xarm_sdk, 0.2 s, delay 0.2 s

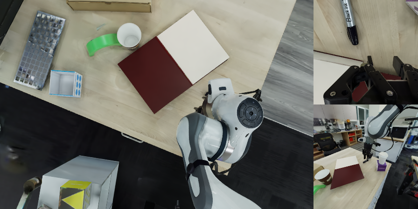R 620 167 99, 7 17 -98, -90 44 1, 44. Camera 552 320 1026, 4 1 -100, 21 -98 0
arm.set_servo_cartesian([620.0, 167.4, 99.5, 179.2, 10.3, -116.6])
arm.set_gripper_position(429)

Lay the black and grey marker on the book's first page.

arm.set_servo_cartesian([636.2, 117.1, 103.4, 179.4, 16.1, -112.2])
arm.set_gripper_position(426)
